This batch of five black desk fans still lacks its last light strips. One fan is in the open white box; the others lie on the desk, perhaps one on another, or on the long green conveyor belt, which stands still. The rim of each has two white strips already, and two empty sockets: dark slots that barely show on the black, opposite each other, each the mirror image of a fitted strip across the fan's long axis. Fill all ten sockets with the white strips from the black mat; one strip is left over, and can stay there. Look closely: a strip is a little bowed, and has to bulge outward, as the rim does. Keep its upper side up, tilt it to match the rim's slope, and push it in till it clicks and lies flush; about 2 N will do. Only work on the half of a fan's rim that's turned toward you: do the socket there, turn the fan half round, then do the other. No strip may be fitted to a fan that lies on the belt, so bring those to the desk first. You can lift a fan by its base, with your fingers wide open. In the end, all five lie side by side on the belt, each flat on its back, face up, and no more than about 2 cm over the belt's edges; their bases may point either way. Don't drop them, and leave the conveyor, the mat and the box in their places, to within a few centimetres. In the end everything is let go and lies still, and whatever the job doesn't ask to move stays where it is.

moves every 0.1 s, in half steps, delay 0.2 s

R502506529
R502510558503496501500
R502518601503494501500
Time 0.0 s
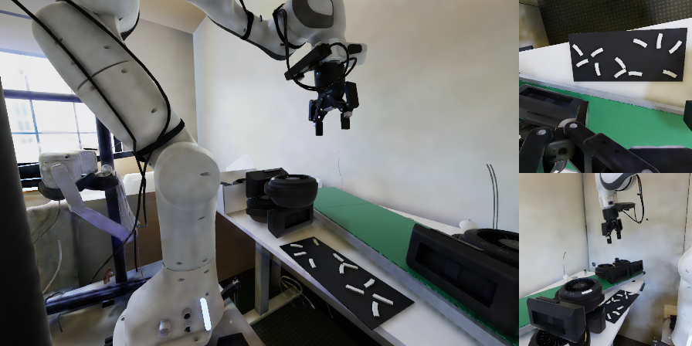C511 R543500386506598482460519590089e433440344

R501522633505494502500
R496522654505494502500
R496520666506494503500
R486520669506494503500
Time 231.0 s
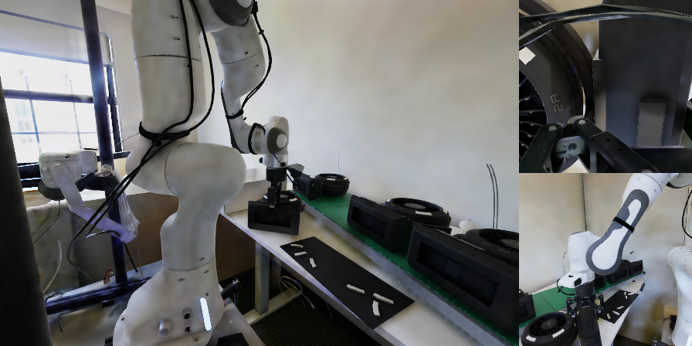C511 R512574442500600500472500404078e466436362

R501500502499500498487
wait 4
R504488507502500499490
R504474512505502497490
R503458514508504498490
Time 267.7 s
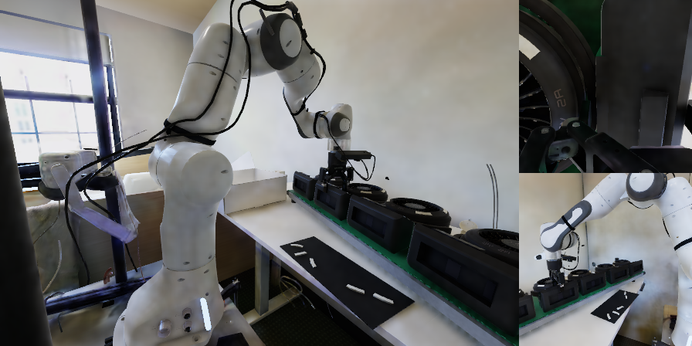C511 R577559459501600499403501475086e494450383

R495416453
R499428417
R499440387
R497466359500502504500
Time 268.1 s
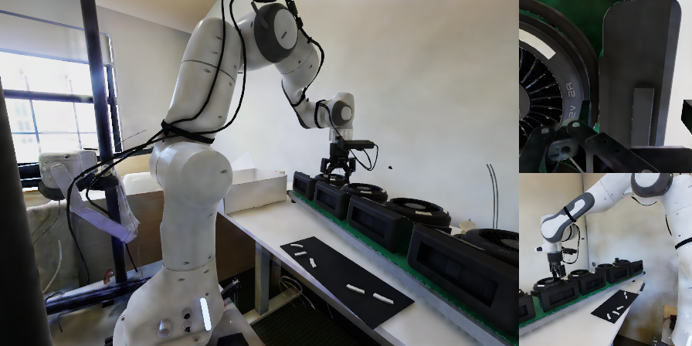C511 R578547454502600498403501475086e490446379

R491486339
R486498333501504506500
R486504333
R488504338
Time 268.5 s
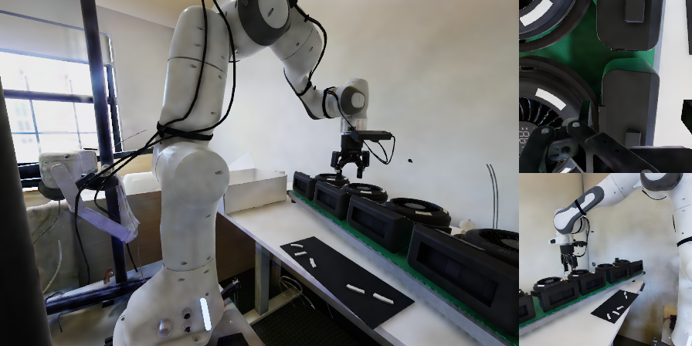C511 R582542432501600497403500475086e485442371

R493506343505502502500
R499506346506502499500
R506506350506504499500
R514506352506504499500
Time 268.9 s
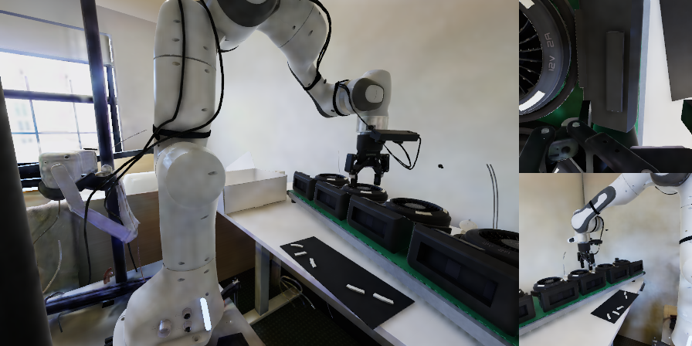C511 R584542407500600496403499477086e480439363

R522506354507502501500
R530506357507502501500
R536506360507502501500
R545506363
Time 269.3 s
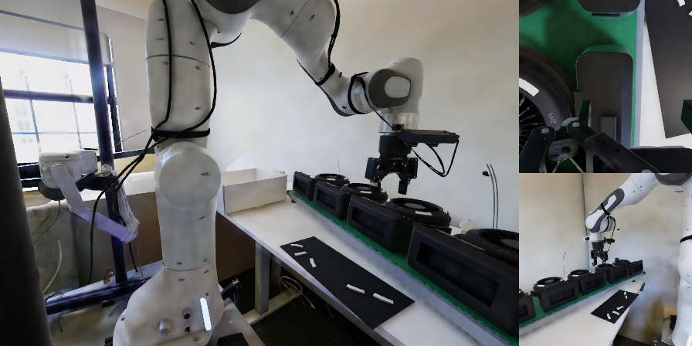C511 R589542382500600497402499478086e478438358

R551508366
R560510375
R566516381503502501500
R563528405
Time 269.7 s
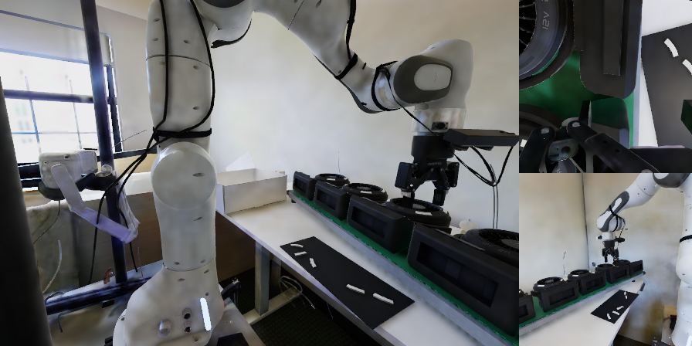C511 R594541359501600499402500479086e481438355

R555536425
R543544457
R532546479
R524536494
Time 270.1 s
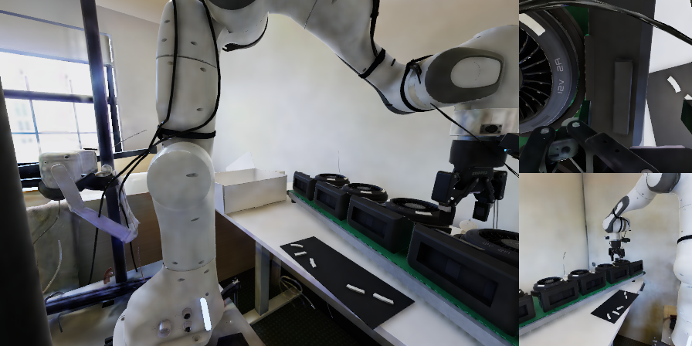C511 R601544345500600499402500479086e487440354

R516522500
R514512501
R513506502
R513504502
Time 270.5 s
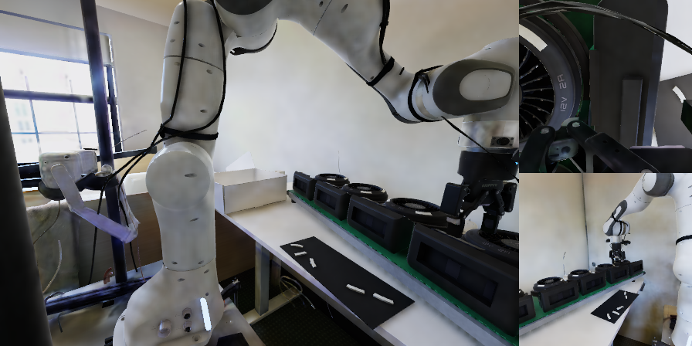C511 R602548344500600498402499479086e490441355

R511506503
R509506500
R506506499
R504504500
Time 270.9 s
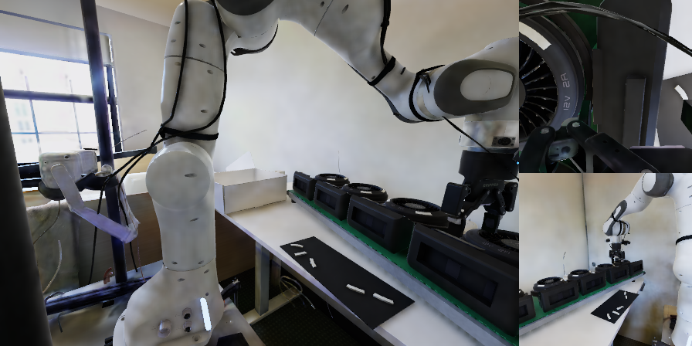C511 R603548344500600500402500479086e491442355

hold
hold
hold
hold
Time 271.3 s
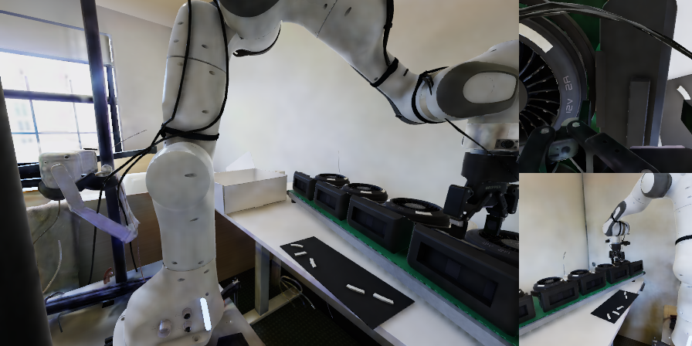C511 R604549344500600500402500479086e492442355

hold
R498512501502502499500
R499524503
R499538503
R496548502
R494550501
